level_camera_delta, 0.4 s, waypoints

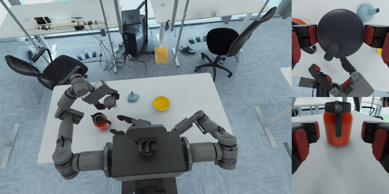R -268 1271 494, -90 25 35, 37 0 93, 106. L -303 1136 629, 19 96 21, 84 -27 47, 85. Camera 1395, -2 86 51, 100 2 0

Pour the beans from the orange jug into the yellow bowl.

R479503507500499500500 L500500500500500500481
